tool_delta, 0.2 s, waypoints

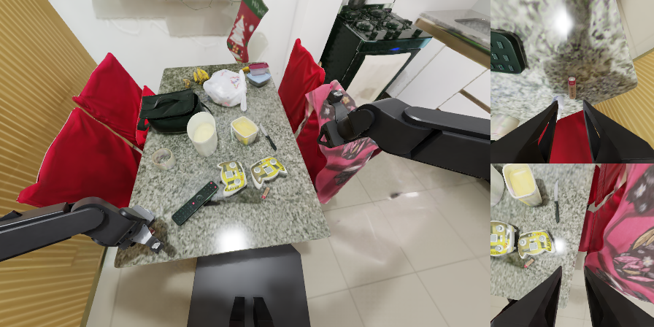R 249 377 315, -13 91 39, 95 -1 32, 34. L -334 544 86, -22 97 14, -53 1 -84, 39. Base. Camera 594, 0 86 52, 100 0 0

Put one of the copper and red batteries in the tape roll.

R500500500500500500502 L499500506500500500501
